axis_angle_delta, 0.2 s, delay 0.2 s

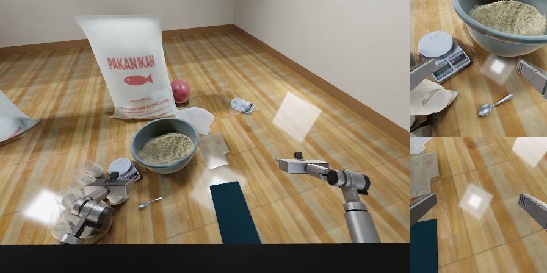R 654 -390 295, 73 2 -68, -1 -100 -4, 92. L 595 387 247, 75 0 -67, 1 -100 1, 92. Base. Head 0 45. Camera 141 -1 990, 70 1 -72, 0 -100 -1

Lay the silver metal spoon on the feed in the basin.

right position: 0.0 0.0 0.0
left rotation: -0.17 -0.38 -0.91 0.1
base: 1.8 0.9 -1.7
